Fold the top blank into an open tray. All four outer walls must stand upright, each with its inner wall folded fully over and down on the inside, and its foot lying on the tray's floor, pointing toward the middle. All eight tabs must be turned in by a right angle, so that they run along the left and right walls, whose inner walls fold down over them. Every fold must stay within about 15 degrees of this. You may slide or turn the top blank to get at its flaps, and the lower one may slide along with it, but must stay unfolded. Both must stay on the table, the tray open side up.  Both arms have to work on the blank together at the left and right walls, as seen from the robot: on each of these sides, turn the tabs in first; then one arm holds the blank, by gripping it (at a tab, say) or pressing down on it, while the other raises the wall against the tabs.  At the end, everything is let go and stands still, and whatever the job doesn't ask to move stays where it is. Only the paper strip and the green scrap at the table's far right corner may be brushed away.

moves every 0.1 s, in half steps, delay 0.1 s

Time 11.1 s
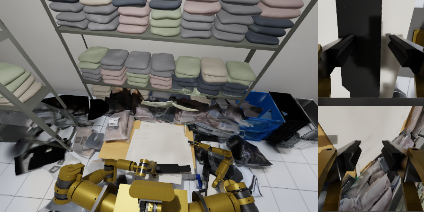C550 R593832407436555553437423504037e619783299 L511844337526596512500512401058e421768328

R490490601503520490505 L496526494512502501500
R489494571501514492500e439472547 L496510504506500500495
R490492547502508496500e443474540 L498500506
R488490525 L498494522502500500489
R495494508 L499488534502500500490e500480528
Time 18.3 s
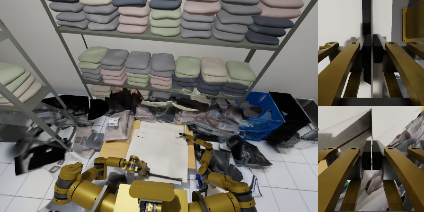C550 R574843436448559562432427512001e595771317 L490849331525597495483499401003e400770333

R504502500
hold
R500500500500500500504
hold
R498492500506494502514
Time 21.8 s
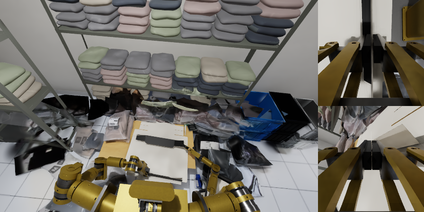C550 R572832400436530571555582516001e606789274 L490850331524597495483499402003e401770333

R494502494
hold
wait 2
R498500498498500500514
R500500498498500500508
R500500500
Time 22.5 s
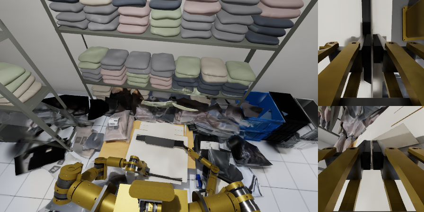C550 R571833400437530572557581516006e604789272 L490850331524597495483499401003e401770333

hold
hold
hold
hold
R501506512490476505500
R504510524479450512500
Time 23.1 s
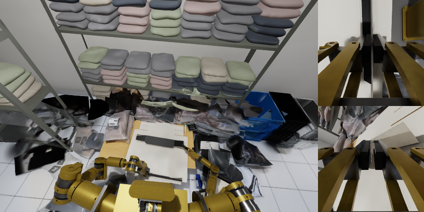C550 R569834398433531568555582517007e606788275 L490850331524597495483499401003e401770333

R518494531471444492500
R518482525466448473500
R511486513498464474495
R511496509527478484495
R503526488548488492500
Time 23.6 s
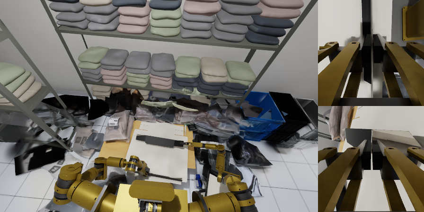C550 R570834402418547532555579527001e629777307 L490850331524597495483499401003e401770333

R501532484564494497500
R499546484557490486500
R497548492550484472500
R502540506547478460500
R503542508543476455500
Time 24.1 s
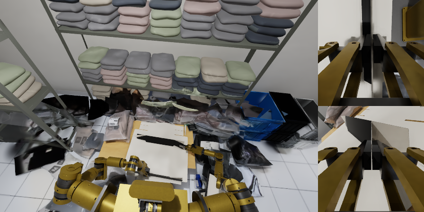C550 R571844400421543543559538571001e627782300 L490850331525597495483499401003e401770333

R507534517540470453500
R512528523539466453500
R512516523543470463500
R509510517546472472500
R505510508529484484500
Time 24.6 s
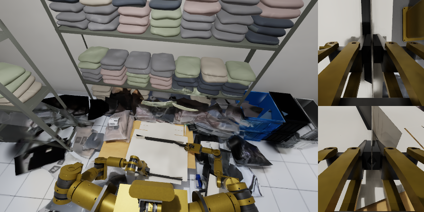C550 R572850405427554543540483590001e627781301 L490849332525597495483499401004e401770333

R502504504513494493500
R500500500496502500500
R500498496482510503500
R498494498470514506500
R496492496462518507500
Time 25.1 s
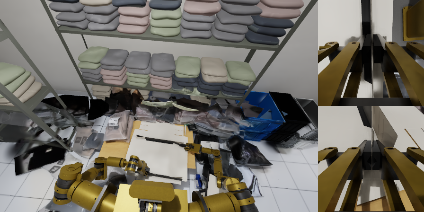C550 R572851404429558541544491589001e628781301 L490849332524597495483499401004e401770333

R498490502474514504500
R498492502484508503500
R500496500492506503500
R500498504
R500500500
